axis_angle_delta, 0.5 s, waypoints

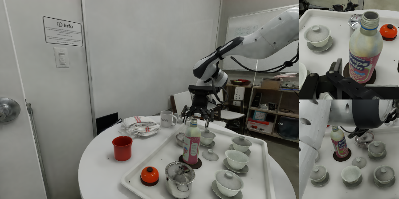R 647 13 154, -22 82 -52, 97 25 0, 85. Camera 425 611 435, 61 -75 -26, -77 -64 2

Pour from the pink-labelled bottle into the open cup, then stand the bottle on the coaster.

position: -0.9 3.8 -2.7; rotation: -0.69 -0.12 0.72 0.6; gripper: 8.5
